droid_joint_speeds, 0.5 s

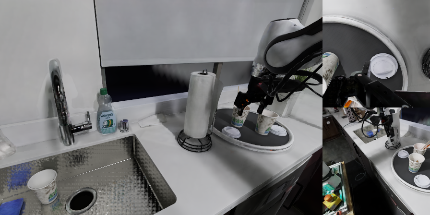R joints -10 -2 9 -131 -7 135 16, 536 -16 184, 9 -9 -99, 21 97 -7, 88. Camera 143 553 461, 83 -36 -42, -37 -93 5

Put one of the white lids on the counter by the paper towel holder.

[-0.08, 0.40, -0.03, 0.27, 0.05, 0.18, -0.17, 0.00]
